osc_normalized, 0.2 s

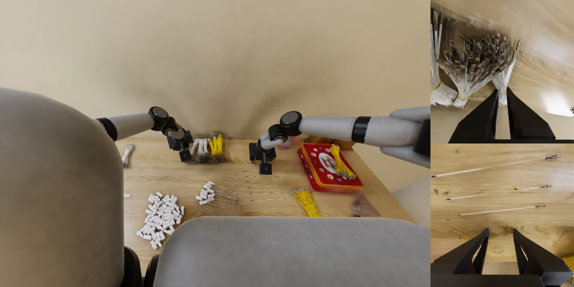R 469 -128 13, 11 -1 -99, 6 100 0, 46. L 535 223 19, 22 8 -97, -37 93 0, 15. Base. Camera 65 61 543, 70 0 -72, 1 -100 0

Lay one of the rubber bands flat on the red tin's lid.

[0.000, 0.000, -0.003, 0.000, 0.000, 0.000, -0.04, 0.005, 0.023, 0.012, 0.002, -0.003, 0.031, 0.81, 0.000, 0.000, 0.000]
